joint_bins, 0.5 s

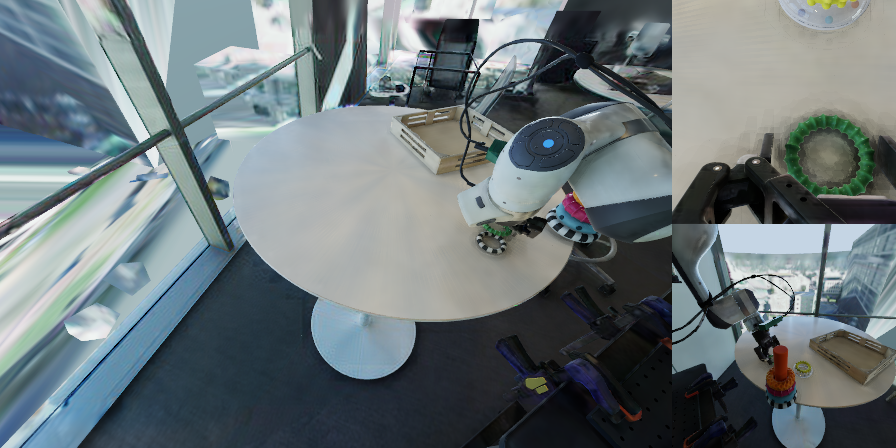R joints 4 18 4 -139 -69 144 -42, 482 -16 12, 19 -52 -83, -92 -39 3, 75. Camera 282 521 461, 61 -33 -72, -48 -88 1

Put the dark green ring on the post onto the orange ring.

128 128 128 128 127 128 129 62
